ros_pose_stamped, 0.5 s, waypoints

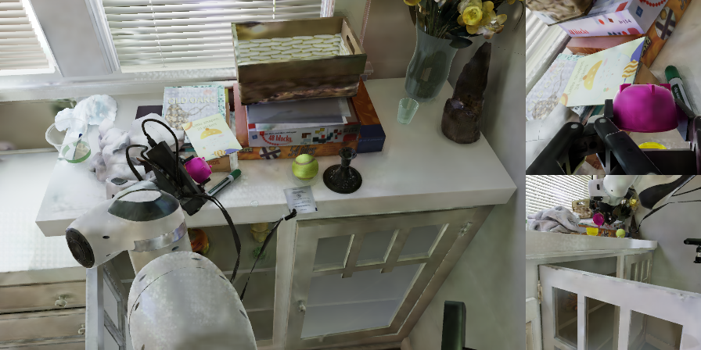R 725 -70 82, 67 -62 -40, -70 -38 -60, 57. Camera 93 -17 757, 63 -21 -74, -31 -95 0
pose: {position: {x: 0.7250, y: -0.0698, z: 0.0819}, orientation: {x: 0.623, y: -0.557, z: 0.549, w: 0.010}}
gripper: {position: 0.0575}

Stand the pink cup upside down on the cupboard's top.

pose: {position: {x: 0.7103, y: -0.1624, z: 0.0560}, orientation: {x: 0.689, y: -0.391, z: 0.597, w: 0.127}}
gripper: {position: 0.0172}
